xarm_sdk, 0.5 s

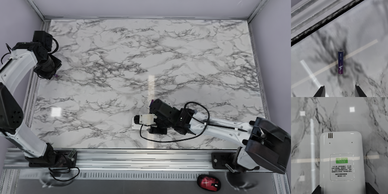R 156 -22 34, 3 53 -84, 100 -4 1, 54. L 392 439 65, 12 25 -96, 87 -49 -1, 38. Camera 20 -7 863, 30 0 -95, 1 -100 0
right.set_servo_cartesian([156.2, -21.9, 33.8, 179.1, -32.3, 88.1])
right.set_gripper_position(490)
left.set_servo_cartesian([391.9, 438.8, 65.0, -179.2, -16.0, 60.5])
left.set_gripper_position(339)

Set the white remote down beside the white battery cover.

right.set_servo_cartesian([150.2, -23.5, 21.4, 180.6, -30.9, 87.9])
right.set_gripper_position(720)
left.set_gripper_position(328)
